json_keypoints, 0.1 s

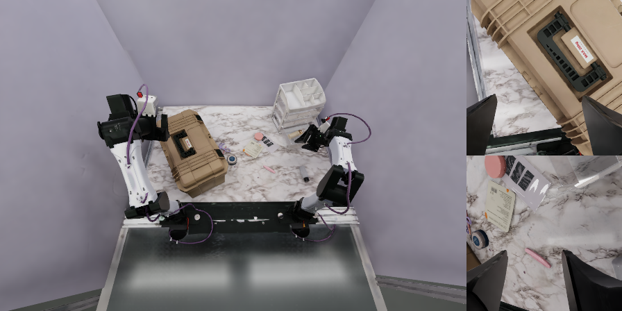R 347 -341 168, 59 35 -72, -24 -78 -58, 55. L 269 339 372, 70 -12 -71, -17 -99 0, 86. Camera -173 42 953, 49 -2 -87, -2 -100 1
{"right": {"points": [275.5, -382.9, 254.4, 355.6, -311.3, 189.2, 338.0, -369.9, 146.1]}, "left": {"points": [184.9, 352.8, 456.4, 259.7, 286.5, 371.4, 277.5, 391.0, 371.6]}}

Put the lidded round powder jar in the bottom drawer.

{"right": {"points": [258.5, -361.0, 264.0, 332.5, -276.1, 205.6, 329.3, -344.6, 160.0]}, "left": {"points": [184.9, 352.8, 456.3, 259.5, 286.0, 371.3, 277.4, 391.5, 371.4]}}
